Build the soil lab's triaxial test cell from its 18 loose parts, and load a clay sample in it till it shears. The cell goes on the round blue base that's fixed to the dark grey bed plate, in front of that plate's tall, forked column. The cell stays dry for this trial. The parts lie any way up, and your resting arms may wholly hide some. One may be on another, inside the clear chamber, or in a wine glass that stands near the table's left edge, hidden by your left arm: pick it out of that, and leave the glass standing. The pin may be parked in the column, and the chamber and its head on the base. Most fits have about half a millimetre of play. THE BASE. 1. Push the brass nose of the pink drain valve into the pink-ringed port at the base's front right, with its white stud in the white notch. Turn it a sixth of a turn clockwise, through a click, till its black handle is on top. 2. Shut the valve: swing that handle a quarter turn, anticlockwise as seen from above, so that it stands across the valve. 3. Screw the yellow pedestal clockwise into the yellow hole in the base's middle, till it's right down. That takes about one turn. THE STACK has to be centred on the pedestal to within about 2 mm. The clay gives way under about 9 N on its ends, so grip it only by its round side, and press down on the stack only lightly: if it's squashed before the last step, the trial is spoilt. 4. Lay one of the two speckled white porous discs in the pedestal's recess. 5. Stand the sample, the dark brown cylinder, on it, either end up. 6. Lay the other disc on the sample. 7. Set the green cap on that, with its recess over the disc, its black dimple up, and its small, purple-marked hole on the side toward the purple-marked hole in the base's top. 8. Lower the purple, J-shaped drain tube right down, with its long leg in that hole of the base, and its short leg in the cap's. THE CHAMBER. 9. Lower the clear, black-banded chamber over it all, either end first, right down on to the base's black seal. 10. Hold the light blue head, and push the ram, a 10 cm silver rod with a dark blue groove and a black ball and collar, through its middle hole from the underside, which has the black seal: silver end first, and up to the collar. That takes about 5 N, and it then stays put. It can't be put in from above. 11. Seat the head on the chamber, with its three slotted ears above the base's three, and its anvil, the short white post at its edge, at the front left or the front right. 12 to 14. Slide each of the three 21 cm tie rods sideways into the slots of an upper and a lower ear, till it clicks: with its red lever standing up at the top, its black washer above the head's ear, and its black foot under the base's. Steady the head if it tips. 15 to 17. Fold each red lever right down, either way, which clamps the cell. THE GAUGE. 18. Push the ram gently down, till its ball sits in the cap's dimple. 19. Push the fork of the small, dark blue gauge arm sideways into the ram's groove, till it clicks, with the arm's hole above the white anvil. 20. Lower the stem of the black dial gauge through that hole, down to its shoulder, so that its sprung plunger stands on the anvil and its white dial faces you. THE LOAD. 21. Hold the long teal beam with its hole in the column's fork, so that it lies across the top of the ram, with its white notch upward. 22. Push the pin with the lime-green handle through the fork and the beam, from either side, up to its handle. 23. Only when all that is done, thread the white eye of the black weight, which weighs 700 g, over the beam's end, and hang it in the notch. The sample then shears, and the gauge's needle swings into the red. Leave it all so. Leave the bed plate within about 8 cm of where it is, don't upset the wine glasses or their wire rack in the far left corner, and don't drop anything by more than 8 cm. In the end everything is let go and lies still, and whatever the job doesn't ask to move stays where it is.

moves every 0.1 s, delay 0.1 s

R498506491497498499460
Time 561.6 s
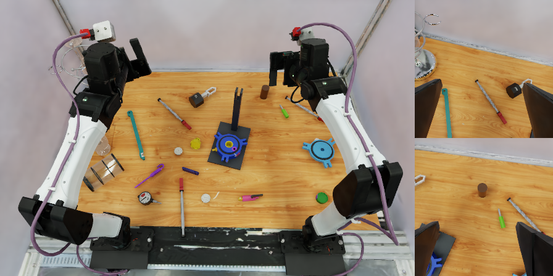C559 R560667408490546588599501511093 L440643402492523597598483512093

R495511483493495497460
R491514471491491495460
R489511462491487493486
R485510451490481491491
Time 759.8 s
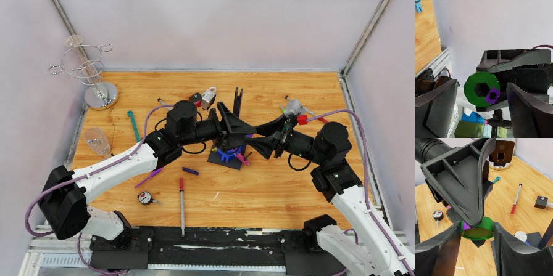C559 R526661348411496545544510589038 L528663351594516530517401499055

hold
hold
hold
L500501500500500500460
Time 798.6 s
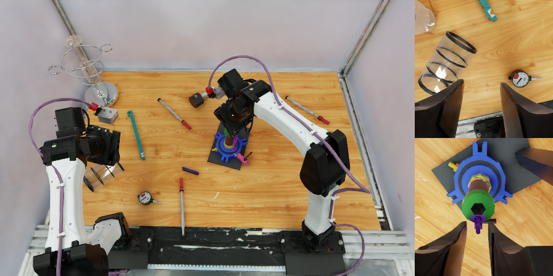C559 R519704376475593527573500568026 L424693351515583554596500472040

R500498499
R500497499
R500497500
R500497500
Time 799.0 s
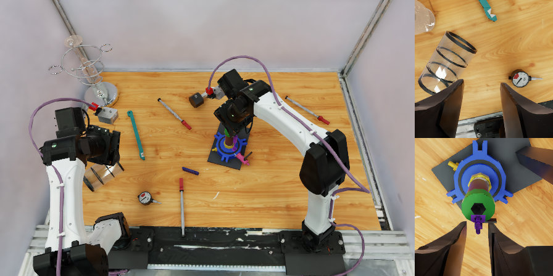C559 R519704375475593527573500568026 L424693351515583554596500472040

R500498501
hold
hold
hold
R506498494498500498528 L506497508505504498510
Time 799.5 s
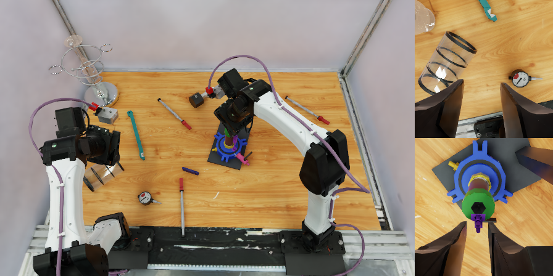C559 R519703375475593527573500568026 L424693351515583554596500472040

R511496488495500497528 L512493516510509496510
R509486486496498499520 L521494521515514493507
R505476486497495502500 L529494524519519490500
R494467498506487512500 L538496526522524488500
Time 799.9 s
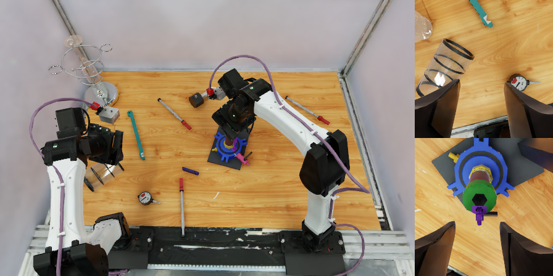C559 R521702373477595523573501569053 L427694353523578558594498466049

R485460509513480521500 L544496527525529486500
R487466513518471527500 L550496528527533484500
R490472515522465531500 L554496528528535483500
R495486511522465528500 L557495527527537483500
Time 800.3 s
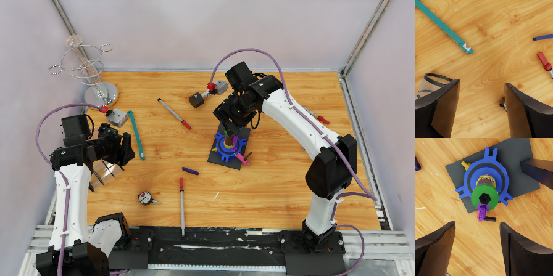C559 R520695375456586526558505581053 L437698358546564562584492446049

R495494510522467526500 L558495527527538483500
R492499508519474521500 L557497525525537483500
R492500507517479517500 L556499523524537483500
R495502502510488510500 L556498520523536483500
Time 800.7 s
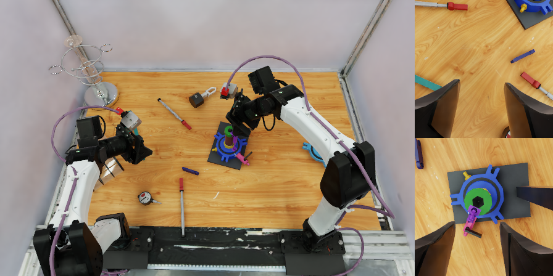C559 R521699377437574523537504593053 L452702364573545552562489422049

R500504498505494505500 L555497519522536483500
R502500496503497503500 L555498516521536484500
R501498496502498503500 L555499514520536484500
R501495497502498504500 L557500513518535484500
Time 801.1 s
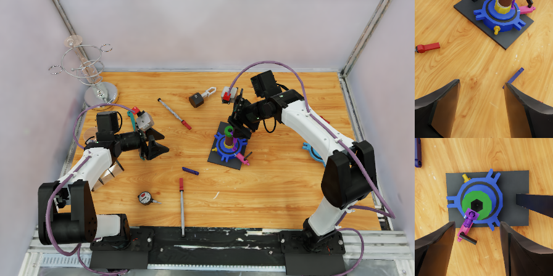C559 R521701377435573521534502594053 L466709369591529530534490407049

R500494498503499504500 L557497516517534484500
R500494498503499504500 L559495519517531485500
R500494498503499504500 L559495520516529486500
R500494498502499504500 L558499522514522489500
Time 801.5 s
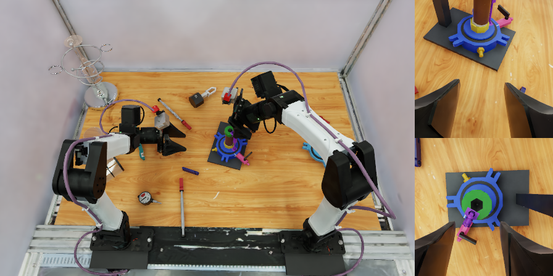C559 R522702376435572522534502594053 L483714374598517505506495400049

R499494500502499503500 L557502525511515492500
R499497500 L553501521508509494500
L550499518506506495500
R500502499 L544497513505503496500
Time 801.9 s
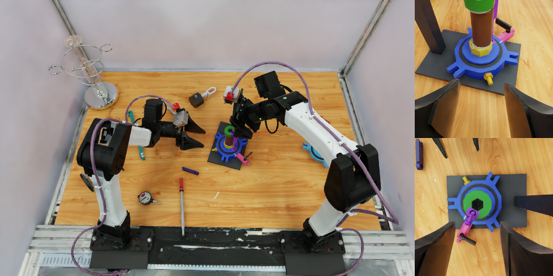C559 R522700377432570523533501594053 L498719379599511493493500400049

L540496511504502497500
L530498503501503498500
L523500497499505499500
L515499497499504499500
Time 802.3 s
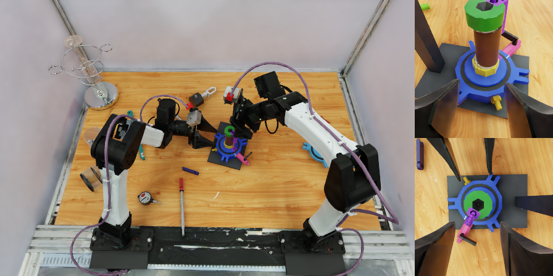C559 R522700377432570523533501595053 L507720380599510491491501400049

L510498498500503499500
L508497499
L508496500
L508496500
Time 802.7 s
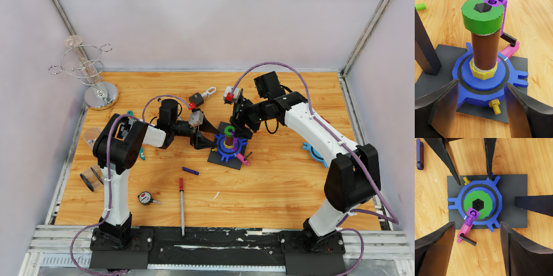C559 R522700377432570523533501595053 L507721379599510490490500400049

L508496500
L507497499
L505498498
L502499499
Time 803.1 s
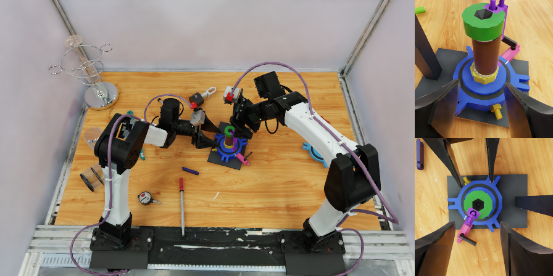C559 R522700377432570523533501595053 L509720379599510489489501401049

hold
hold
hold
hold
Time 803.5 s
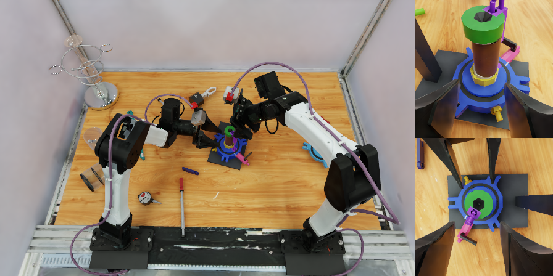C559 R522700376432570522533502595053 L510720379599509488488501401049

hold
R495502502 L504500500
R491504504502500501500 L510500501500498500500
R488506505 L514500501
R488509507 L516501500
R487513506 L516501501
R487517506 L515501503
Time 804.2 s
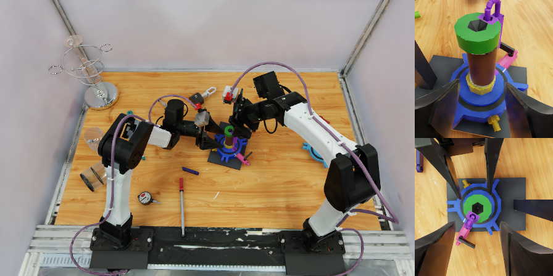C559 R520699377431569523532499595053 L514720378599509487487500401049

R488519506 L515501504500497501500
R489519505 L515501504
R490518503498501499500 L513501503
R492517502 L510502501500498501500
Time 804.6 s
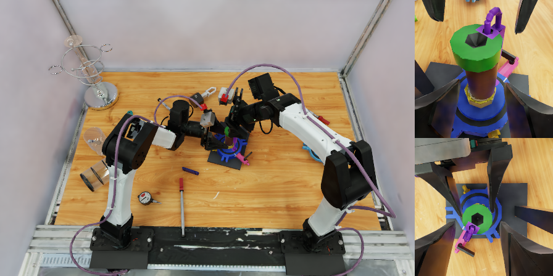C559 R517702378431569523531500595053 L518720377599509486486500401049

R494514502 L506502502
R496512502 L504501504
R496510501 L502501505
R497510501 L501501505
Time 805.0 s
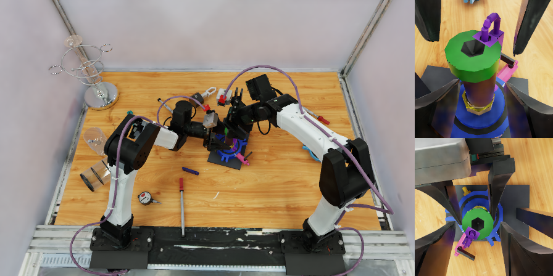C559 R516704378431569522531500595053 L519720377599509486486500401049

R497510500 L501501504
R497510500 L501501504
R498509500 L501501504
R499506501 L501501502
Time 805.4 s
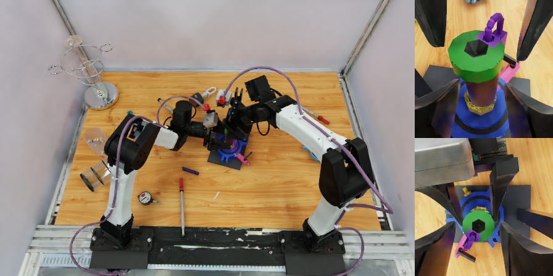C559 R515706378431569522531501595053 L520721378599510487487500401049

R500502502
hold
hold
hold
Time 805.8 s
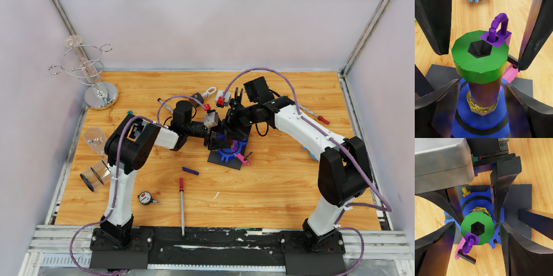C559 R515706378432570523532501595053 L520721378599510488488501401049

hold
R500499500500500499495
R500499500500500499495
R500499500500500499495
R500499499500500500495
